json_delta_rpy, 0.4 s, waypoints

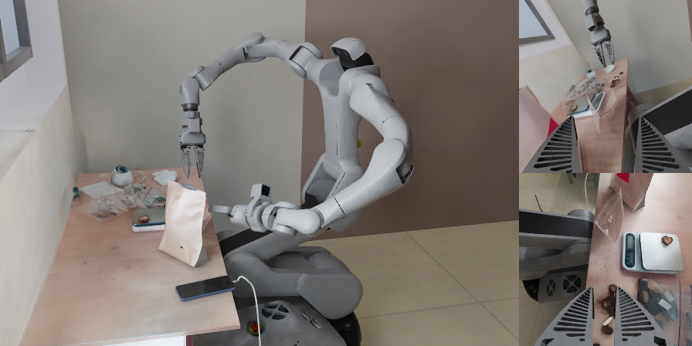R 202 -272 123, 10 42 -90, 99 -11 5, 36. L 196 106 119, 22 -92 -32, -89 -5 -46, 103. Base. Camera 664 1619 834, -34 -88 -34, -93 36 0

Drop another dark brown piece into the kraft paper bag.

{"right": {"position": {"x": -31.4, "y": -139.9, "z": -68.6}, "rotation": {"roll": -19.9, "pitch": 5.2, "yaw": 7.3}, "grip": 0.31}, "left": {"position": {"x": -0.1, "y": 0.0, "z": 0.0}, "grip": 0.87}}
